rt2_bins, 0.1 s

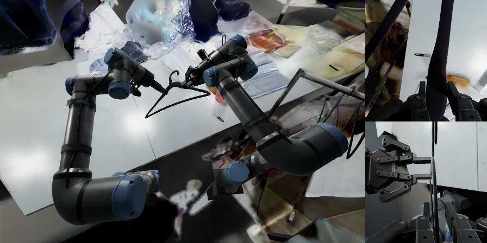R 387 -67 505, -19 81 -56, 12 -55 -83, 22. L 404 40 453, 13 -55 -83, 81 54 -23, 29. Camera -181 -19 1086, 52 -3 -85, -8 -100 -1

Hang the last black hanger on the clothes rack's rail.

0 128 129 127 128 128 128 195 128 128 128 128 128 128 255
